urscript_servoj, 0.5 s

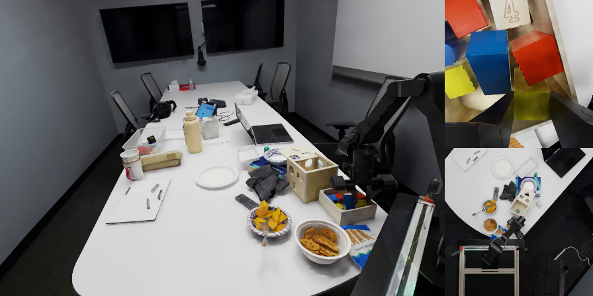R joints -41 121 63 -36 3 17, 235 -212 63, -10 1 -100, -84 -54 7, 26. Camera 83 550 602, 67 -62 -41, -71 -70 -10
servoj([-0.7073, 2.1176, 1.1006, -0.6337, 0.0540, 0.2970])
rq_move(178)

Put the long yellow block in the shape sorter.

servoj([-0.7079, 2.0581, 1.1232, -0.7164, 0.0540, 0.2964])
rq_move(193)
